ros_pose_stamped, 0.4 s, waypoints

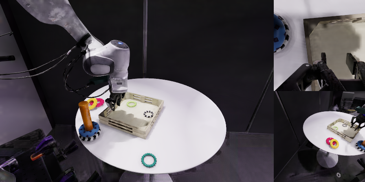R 520 29 105, 3 25 -97, 97 23 9, 42. Camera 185 -486 528, 61 63 -48, 72 -69 -1
pose: {position: {x: 0.5204, y: 0.0285, z: 0.1047}, orientation: {x: -0.612, y: -0.780, z: -0.111, w: 0.067}}
gripper: {position: 0.0416}

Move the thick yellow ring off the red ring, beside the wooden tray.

pose: {position: {x: 0.5439, y: 0.1518, z: 0.0997}, orientation: {x: -0.641, y: -0.762, z: -0.089, w: -0.022}}
gripper: {position: 0.0419}
